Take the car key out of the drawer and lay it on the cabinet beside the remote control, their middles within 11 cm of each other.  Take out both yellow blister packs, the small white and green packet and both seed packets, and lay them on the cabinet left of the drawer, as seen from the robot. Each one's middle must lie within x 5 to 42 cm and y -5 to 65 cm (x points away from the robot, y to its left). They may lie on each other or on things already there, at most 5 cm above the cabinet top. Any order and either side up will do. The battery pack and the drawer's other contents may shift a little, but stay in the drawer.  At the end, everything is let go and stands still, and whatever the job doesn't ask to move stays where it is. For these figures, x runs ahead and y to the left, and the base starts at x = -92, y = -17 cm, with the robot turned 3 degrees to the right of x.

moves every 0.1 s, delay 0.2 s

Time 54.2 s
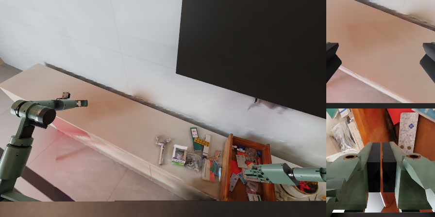C549 R605702318461587530568549445002e615634219 L385653396502569572600498499077e374640272 E500548

R499507501e500501501
R496523506501500501500e498502503
R492542509e496503506
R488555507e495504508
R487559503e494505509
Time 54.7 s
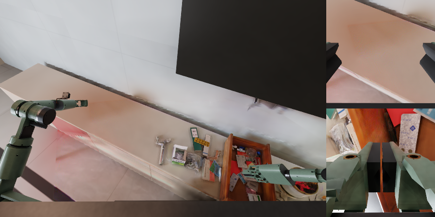C549 R604709320460586531567550446002e614635220 L385653396502569572600498499077e374640272 E500548

R489552498499500499500e495504508
R493533497e497503505
R497513499e499501502
R500503500
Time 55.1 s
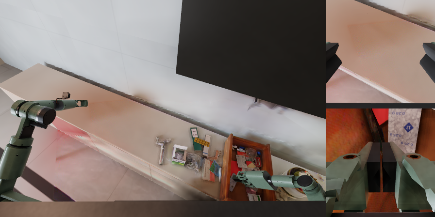C549 R599731320461587530568549445002e612636223 L385653396502569572600498499077e374640272 E500548

hold
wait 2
R500501501499500498500
R501503501497500496500
R502503501496500495500
